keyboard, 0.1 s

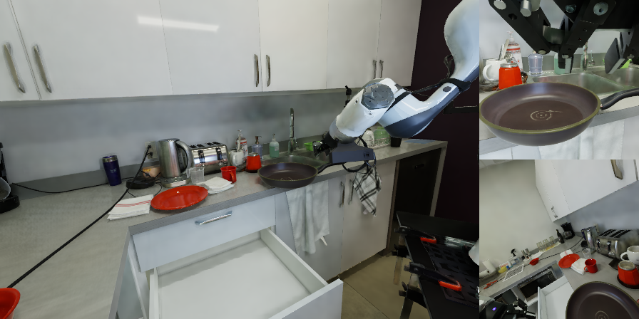R 321 184 755, -3 58 81, 100 2 3, 41. Camera 380, -2 24 97, 100 8 0

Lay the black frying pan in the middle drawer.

> w1 x1
